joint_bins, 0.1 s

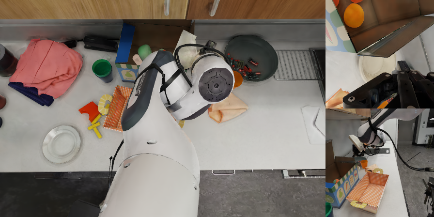R joints -1 34 2 -97 35 172 65, 827 -27 208, 67 10 -73, 73 -19 65, 1. Camera 416 -4 795, 29 9 -95, 30 -96 1

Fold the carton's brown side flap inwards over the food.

129 127 129 126 128 129 127 1
